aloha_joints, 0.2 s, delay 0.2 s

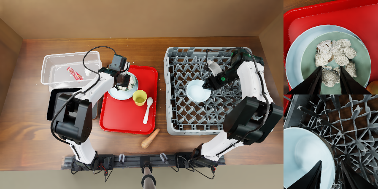R joints -22 109 90 -72 -19 -51, 347 -326 140, 10 33 -94, 49 -84 -24, 33. L joints -18 111 75 -32 -1 -1, 419 105 75, 37 -11 -92, -29 -96 0, 29. Camera 34 8 862, 35 -1 -94, -3 -100 0
[-0.316, 1.945, 1.317, -0.554, -0.024, -0.025, 0.31, -0.386, 1.900, 1.562, -1.248, -0.331, -0.886, 0.35]

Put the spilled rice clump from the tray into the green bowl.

[-0.313, 2.011, 1.311, -0.516, -0.023, -0.019, 0.30, -0.386, 1.900, 1.562, -1.248, -0.331, -0.886, 0.36]
